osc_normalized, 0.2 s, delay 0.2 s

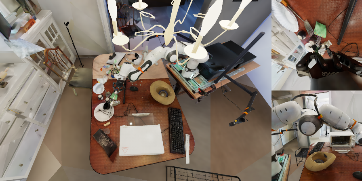R 892 -121 143, 55 22 -80, -74 58 -35, 44. Camera 991 578 1195, -24 -49 -84, -90 43 0

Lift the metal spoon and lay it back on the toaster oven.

[-0.002, -0.002, 0.000, -0.011, -0.007, -0.005, 0.91]
